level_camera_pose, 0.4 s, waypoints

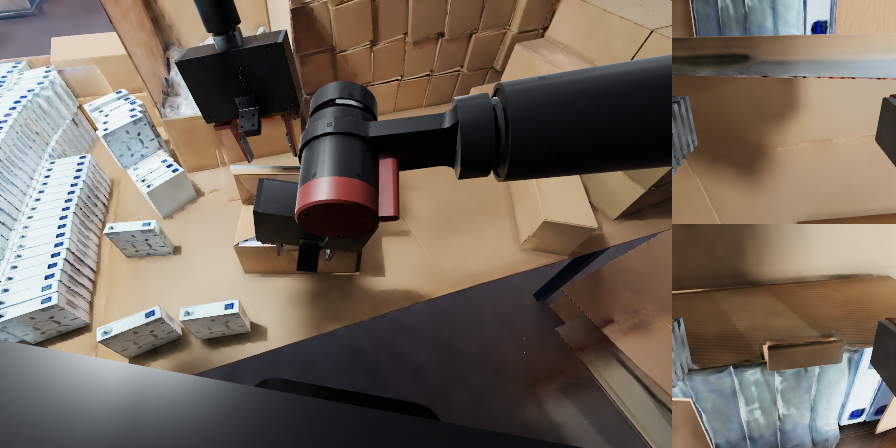R -44 421 274, -18 96 22, -98 -18 1, 70. L -102 334 410, 18 98 -8, -98 18 0, 69. Base. Head 10 52. Camera 539, 1 79 61, 100 -1 0
R489605319482596522402482501070 L475584352518598492402518500069 B500500500 E500500

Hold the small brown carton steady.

R487609319482596522402482501070 L475587353518598491402518501070
